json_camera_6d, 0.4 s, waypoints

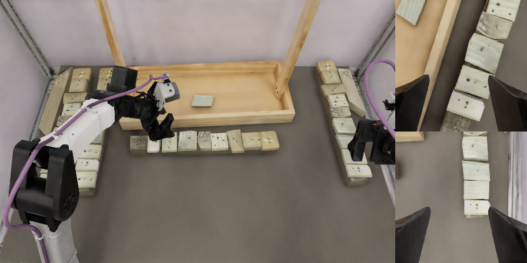R 429 34 763, 1 -33 94, 100 0 -1, 80. L -90 -29 902, 74 10 66, 34 80 -50, 84. Camera 875, -1 -51 -86
{"right": {"position": [0.429, 0.034, 0.763], "rotation": [-0.001, -0.943, -0.333, 1.000, 0.002, -0.008], "gripper": 0.080}, "left": {"position": [-0.090, -0.029, 0.902], "rotation": [0.577, -0.597, -0.557, 0.343, 0.796, -0.498], "gripper": 0.084}}

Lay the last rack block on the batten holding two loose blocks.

{"right": {"position": [0.429, 0.034, 0.763], "rotation": [-0.001, -0.943, -0.332, 1.000, 0.002, -0.008], "gripper": 0.080}, "left": {"position": [-0.054, -0.081, 0.920], "rotation": [0.412, -0.778, -0.474, 0.710, 0.601, -0.368], "gripper": 0.085}}
